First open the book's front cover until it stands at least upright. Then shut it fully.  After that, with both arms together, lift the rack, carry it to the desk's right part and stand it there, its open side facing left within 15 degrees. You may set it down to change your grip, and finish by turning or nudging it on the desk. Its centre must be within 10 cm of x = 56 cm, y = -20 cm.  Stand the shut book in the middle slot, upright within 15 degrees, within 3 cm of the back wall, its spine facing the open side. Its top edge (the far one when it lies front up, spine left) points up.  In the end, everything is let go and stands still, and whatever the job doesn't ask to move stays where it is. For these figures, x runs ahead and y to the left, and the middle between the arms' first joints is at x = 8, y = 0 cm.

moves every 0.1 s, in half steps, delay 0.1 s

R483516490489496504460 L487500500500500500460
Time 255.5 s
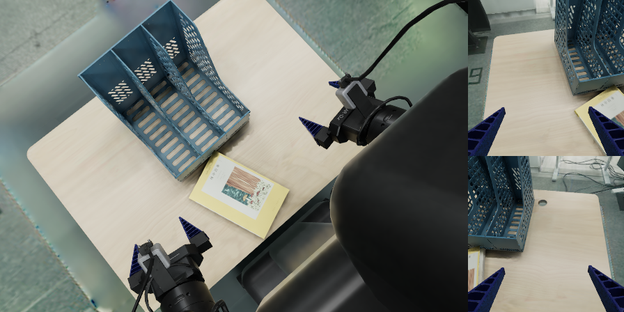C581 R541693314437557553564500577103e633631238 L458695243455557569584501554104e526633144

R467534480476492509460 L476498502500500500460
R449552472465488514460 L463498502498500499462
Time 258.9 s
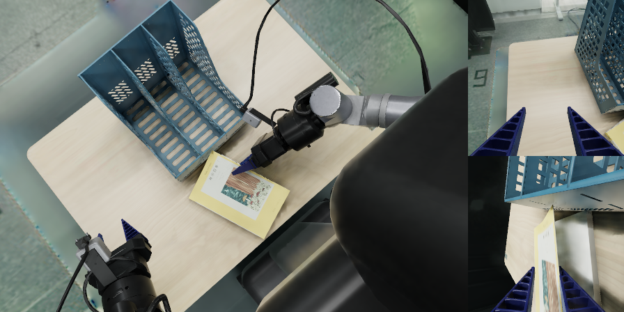C581 R497728278425551458527582551030e599653294 L434694245456558568584500554053e500640144

R484488498494480488500
R485492504494480488500
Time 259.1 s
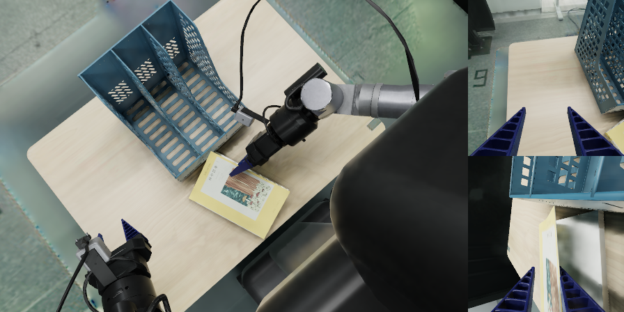C581 R495727277430553452527582551030e594652299 L434694245456558568584500554053e500640144

R482492504494480488500
R482492504494480488500
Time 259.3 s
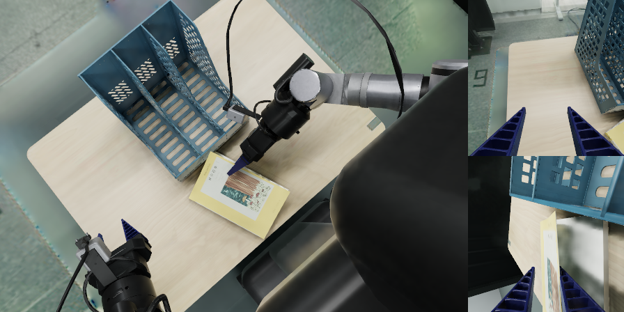C581 R494726278436555445527582551030e588650302 L434694245456558568584500554053e500640144

R484494505496484492500
R488496503498488493500
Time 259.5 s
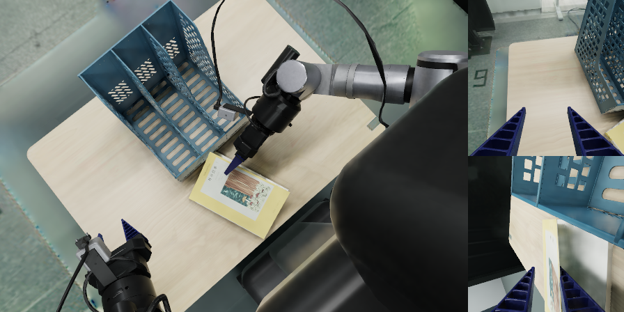C581 R492725278442555441526582551030e582649305 L434694245456558568584500554053e500640144

R494500501498494496500
hold
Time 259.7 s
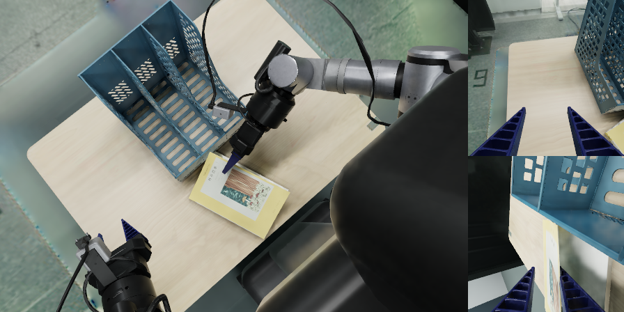C581 R491725279444556439526582551030e579649306 L434694245456558568584500554053e500640144

hold
hold
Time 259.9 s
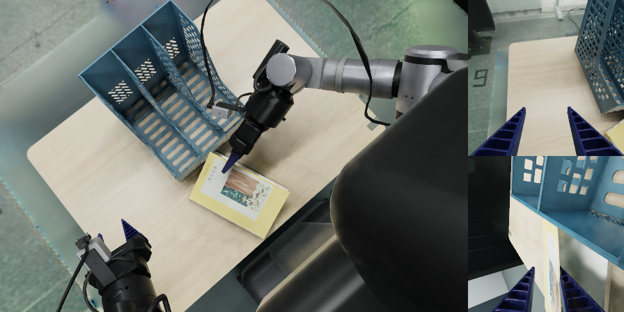C581 R491725279444556439526582551030e579649306 L434694245456558568584500554053e500640144

hold
R500500497500500500470
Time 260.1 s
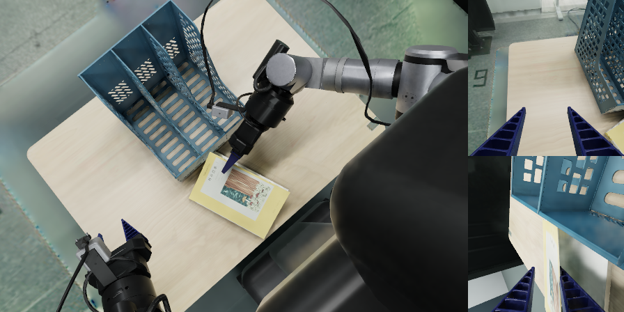C581 R491725279444556439526582551030e579649306 L434694245456558568584500554053e500640144

R501500498500500500470
R500500500500500500483
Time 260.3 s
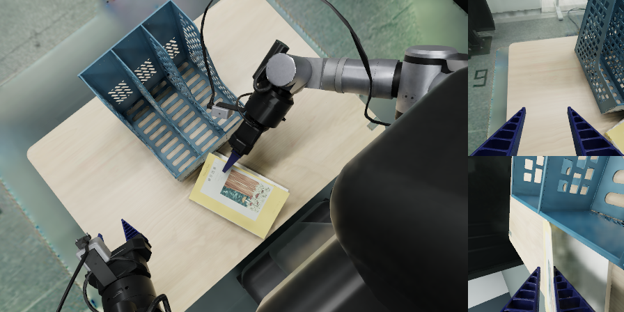C581 R491725279444556439526582551004e579649306 L434694245456558568584500554053e500640144

hold
hold
